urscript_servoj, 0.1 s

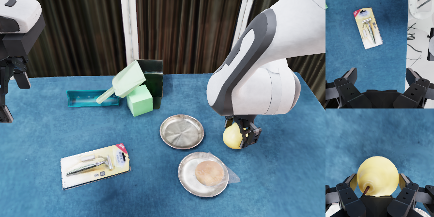R joints 5 15 -4 -146 3 162 23, 450 -248 39, 0 -1 -100, -93 -36 0, 73. L joints 0 -41 1 -154 1 111 46, 321 254 312, -2 1 -100, -100 2 2, 85. Camera -48 2 669, 70 -4 -72, -4 -100 2
servoj([0.0823, 0.2688, -0.0627, -2.5548, 0.0437, 2.8223, 0.3935]) # right
rq_move(37) # right
servoj([-0.0069, -0.7190, 0.0112, -2.6887, 0.0176, 1.9447, 0.8054]) # left
rq_move(0) # left

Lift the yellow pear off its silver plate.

servoj([0.0844, 0.2486, -0.0655, -2.5592, 0.0398, 2.8056, 0.3964]) # right
rq_move(0) # right
